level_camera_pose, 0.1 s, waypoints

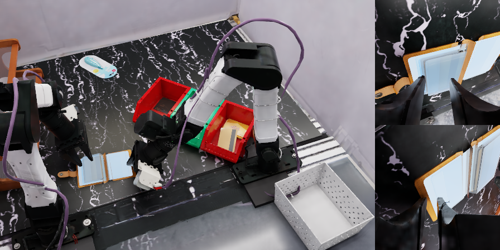R -159 946 711, -63 76 -17, -77 -64 -2, 15. L -299 927 724, 33 94 7, 91 -34 25, 31. Camera 964, 0 74 68, 100 0 0
R460737428437576483423436498015 L425732431533594507591466525031

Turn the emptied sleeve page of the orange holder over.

L426734431534594507591466524030
